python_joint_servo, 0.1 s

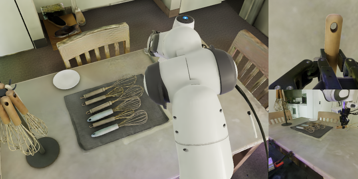R joints -7 48 -20 -87 21 137 14, 670 -295 73, 7 -4 -100, 77 64 3, 24. Camera -28 204 958, 59 -24 -77, -37 -93 0
arm.servo_j([-0.123, 0.836, -0.358, -1.515, 0.366, 2.384, 0.236])
arm.gripper.move(0.024)

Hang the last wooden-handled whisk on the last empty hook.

arm.servo_j([-0.063, 0.703, -0.400, -1.515, 0.316, 2.119, 0.348])
arm.gripper.move(0.000)
